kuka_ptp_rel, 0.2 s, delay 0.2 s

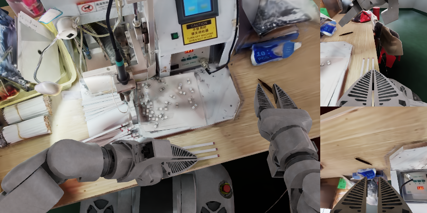R joints -93 -30 1 -130 -127 56 34, 592 -269 60, 84 -1 -55, 1 100 0, 30. L joints 63 43 44 -116 -21 42 -40, 432 -87 -2, 14 -75 -64, -98 -19 1, 1. Camera 285 -12 798, 33 0 -94, 1 -100 0

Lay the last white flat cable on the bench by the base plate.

R: GRIP(31.4)
L: PTP_REL {A1 0.12, A2 0.07, A3 -0.13, A4 -0.18, A5 0.03, A6 0.04, A7 0.08}
L: GRIP(15.8)
